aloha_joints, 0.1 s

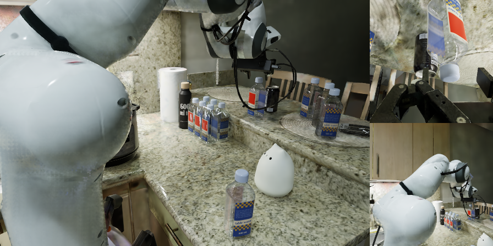R joints 6 46 11 -75 -10 161 3, 867 236 519, 62 21 -76, -31 95 1, 67. Camera -62 -302 706, 64 68 -35, 72 -69 0
[0.109, 0.801, 0.200, -1.304, -0.175, 2.815, 0.049, 0.76]

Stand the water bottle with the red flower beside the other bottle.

[0.137, 0.953, 0.192, -1.084, -0.179, 2.762, 0.038, 0.70]
